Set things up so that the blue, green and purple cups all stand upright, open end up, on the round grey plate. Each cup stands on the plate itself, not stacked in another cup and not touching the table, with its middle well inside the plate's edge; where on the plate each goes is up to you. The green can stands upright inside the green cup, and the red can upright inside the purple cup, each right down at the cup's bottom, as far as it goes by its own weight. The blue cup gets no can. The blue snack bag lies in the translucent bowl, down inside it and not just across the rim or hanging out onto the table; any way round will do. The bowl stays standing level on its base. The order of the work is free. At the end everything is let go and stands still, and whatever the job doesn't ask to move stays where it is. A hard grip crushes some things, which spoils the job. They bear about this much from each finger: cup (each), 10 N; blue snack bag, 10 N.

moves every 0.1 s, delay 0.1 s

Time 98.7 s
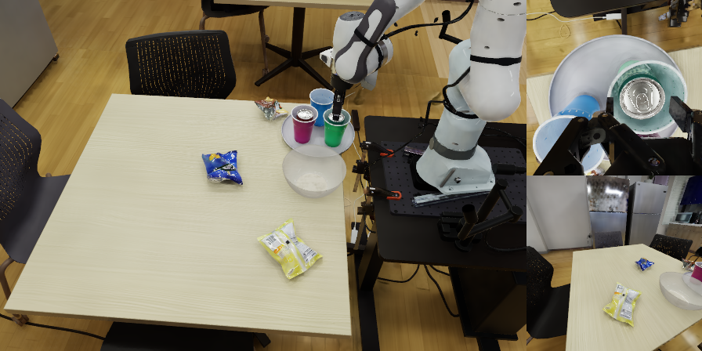C548 R564738531501600500475501403064e612580484

R502499497
R500483498499500501522
R499468499499500501522
R479457495493500502519
R460451488486501504510
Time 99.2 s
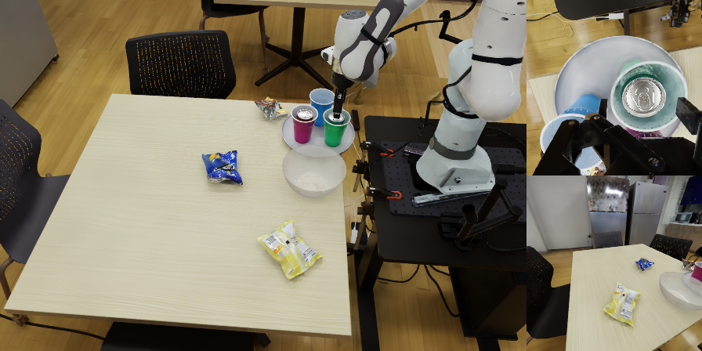C548 R563733532500600501474501403085e616579485

R441462487480501505500
R445476490482499504500
R435490493479497503500
R426501495477497503500
R413506496474497503500
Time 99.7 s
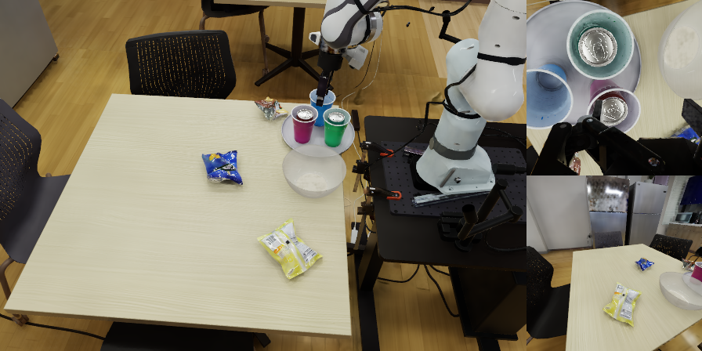C548 R543720525487596474471471409086e616580485

R404511497473496504500
R401516496472495504500
R400519495470495505500
R400520494469495506500
R400519492468496507500
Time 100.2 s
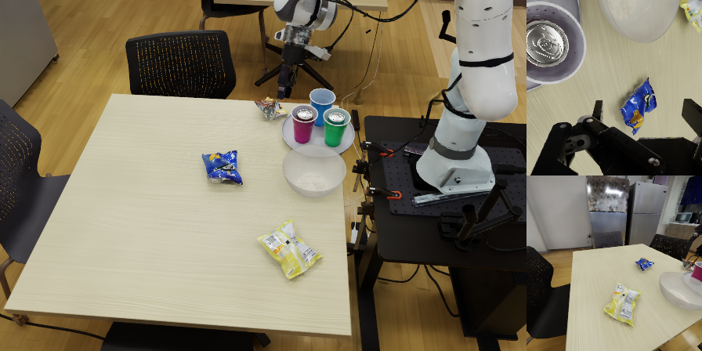C548 R509717521476578443474438426086e590593489

R401519490468496508500
R408526488470496508474
R415533486471496507474
R437550485479496503476
R456563484486495501487
